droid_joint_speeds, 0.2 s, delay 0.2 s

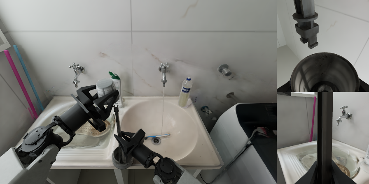R joints -2 -20 41 117 -19 -9 7, 457 139 201, 59 80 10, 81 -59 -4, 18. L joints -7 45 0 -137 -123 -11 -9, 472 148 419, 68 -68 26, 72 69 -6, 60. Torso joints -227. Base. Head 0 40. Camera 156 59 679, 76 1 -65, 1 -100 0

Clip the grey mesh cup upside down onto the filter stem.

[0.00, 0.00, 0.00, 0.00, 0.00, 0.00, 0.00, 0.88, 0.01, 0.00, 0.00, 0.00, -0.04, 0.03, 0.00, 0.40, 0.000, 0.000, 0.000, 0.00, 0.00, 0.00]
